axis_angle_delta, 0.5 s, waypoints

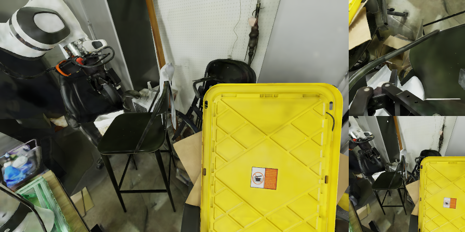R 445 46 292, 16 -24 -96, -27 92 -28, 87. Camera 200 -497 544, 61 54 -58, 62 -78 -8

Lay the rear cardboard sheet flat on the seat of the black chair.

position: -2.0 -5.2 -5.7; rotation: -0.69 0.48 0.55 30.4; gripper: 8.0
